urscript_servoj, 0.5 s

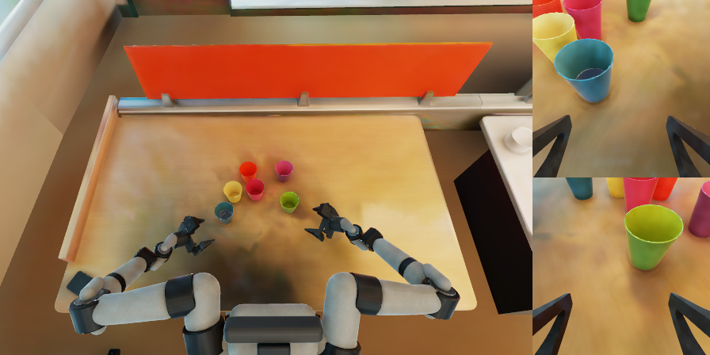R joints -26 75 -54 -109 39 -10 -31, 408 -158 83, 35 79 -51, 91 -41 0, 90. L joints -28 88 -64 -106 44 -26 -30, 360 247 90, 44 -74 -50, -86 -50 -1, 89. Camera -25 11 1219, 48 1 -88, 0 -100 -1
servoj([-0.4497, 1.3142, -0.9442, -1.9062, 0.6894, -0.1703, -0.5339]) # right
rq_move(1) # right
servoj([-0.4905, 1.5414, -1.1194, -1.8564, 0.7719, -0.4550, -0.5279]) # left
rq_move(2) # left

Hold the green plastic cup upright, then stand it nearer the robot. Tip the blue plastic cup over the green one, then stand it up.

servoj([-0.2212, 1.0940, -0.8196, -1.6741, 0.7388, -0.5125, -0.4760]) # right
rq_move(4) # right
servoj([-0.2456, 1.3365, -1.0230, -1.6190, 0.9016, -0.8293, -0.4495]) # left
rq_move(1) # left
